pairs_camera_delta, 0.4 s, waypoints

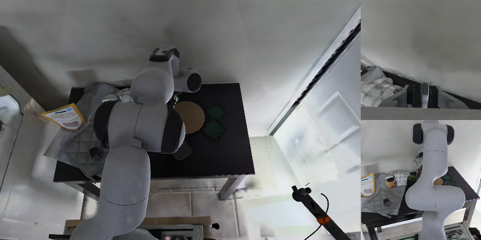R -58 -206 1179, -40 -24 89, 91 -24 34, 23. Camera 1105, 0 -46 -89

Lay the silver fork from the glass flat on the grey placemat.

position x=+0 y=-5 z=+12 rotation rx=-0.5 ry=+0.8 rz=+0.3 grip=+1
